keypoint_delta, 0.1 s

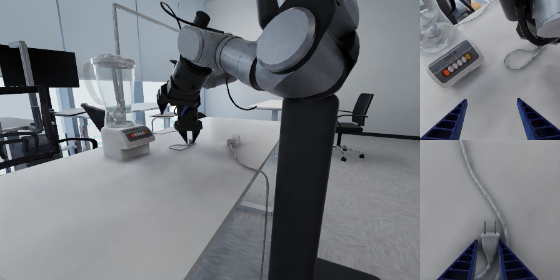R -94 253 977, -2 85 53, 100 0 3, 27. L -124 87 709, -41 61 68, 90 16 40, 66. Camera 265, 0 25 97, 100 0 0

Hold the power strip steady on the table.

R500501500529499503474498501 L500500500496499498504501502
